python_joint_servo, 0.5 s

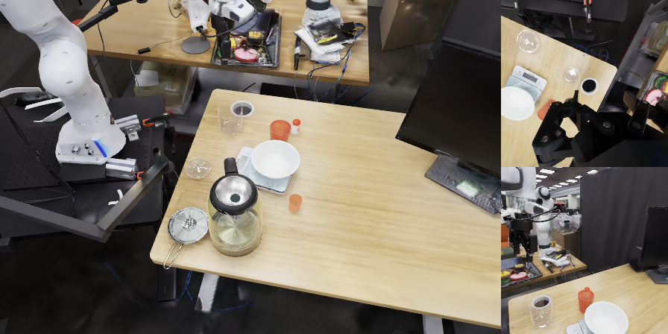R joints 8 -10 8 -139 10 127 6, 425 147 262, -8 7 -99, -6 100 7, 89. Camera 382 -863 974, 8 60 -79, 99 -13 1
arm.servo_j([0.145, -0.170, 0.141, -2.435, 0.166, 2.216, 0.104])
arm.gripper.move(0.089)

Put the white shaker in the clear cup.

arm.servo_j([0.076, 0.278, 0.063, -2.112, 0.060, 2.360, 0.034])
arm.gripper.move(0.068)
